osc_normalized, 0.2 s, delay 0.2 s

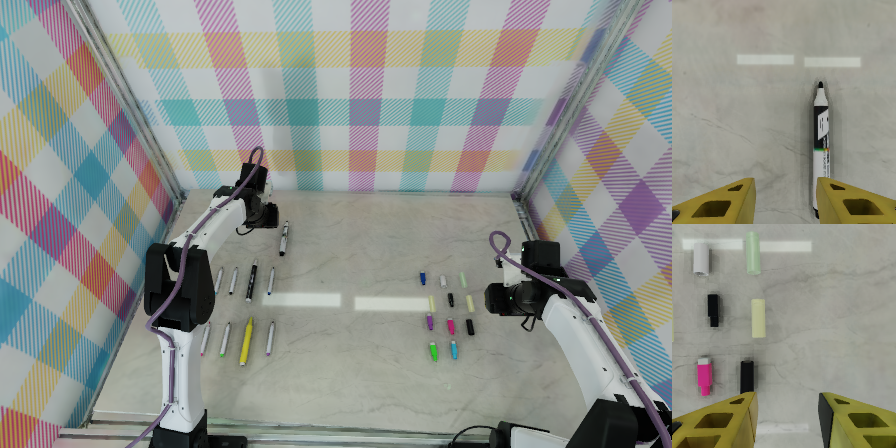R 299 -348 133, 42 -4 -90, -1 -100 5, 30. L 551 233 109, 50 -1 -86, 1 -100 1, 30. Camera -80 4 868, 63 3 -77, 3 -100 -2

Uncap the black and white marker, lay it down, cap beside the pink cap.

[-0.001, -0.001, -0.003, 0.000, 0.000, 0.000, 0.35, 0.000, 0.000, -0.004, 0.000, 0.000, 0.000, 0.35]
